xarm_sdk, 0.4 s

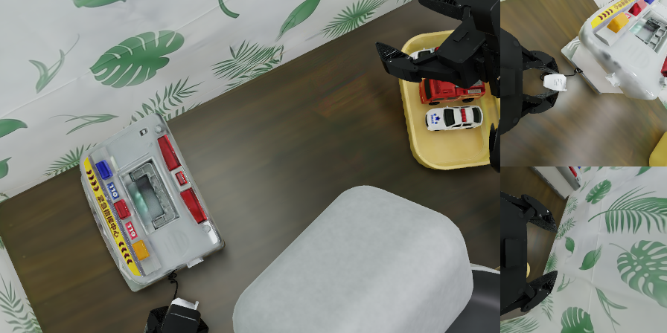R 380 -329 242, 79 23 -58, 28 -96 0, 92. L 162 182 21, 39 -28 -88, -72 -69 -10, 43. Camera 155 49 1144, 15 -9 -98, -50 -87 0
right.set_servo_cartesian([380.5, -329.1, 242.0, -179.6, -54.8, 15.8])
right.set_gripper_position(850)
left.set_servo_cartesian([162.4, 181.9, 20.9, -173.3, -28.2, -49.7])
left.set_gripper_position(394)

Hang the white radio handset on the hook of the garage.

left.set_servo_cartesian([162.4, 180.7, 20.6, -173.1, -28.1, -49.8])
left.set_gripper_position(514)
